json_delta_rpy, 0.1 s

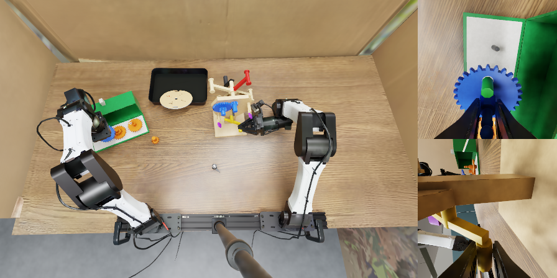R 368 -95 64, -7 97 -23, 1 -23 -97, 14. L 343 455 103, 11 17 -98, 89 42 18, 16. Camera 33 34 893, 33 1 -94, -1 -100 -1

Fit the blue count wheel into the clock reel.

{"right": {"grip": 0.00}, "left": {"position": {"x": -0.1, "y": -9.1, "z": 0.5}, "rotation": {"roll": 2.8, "pitch": -0.6, "yaw": -2.9}, "grip": 0.01}}
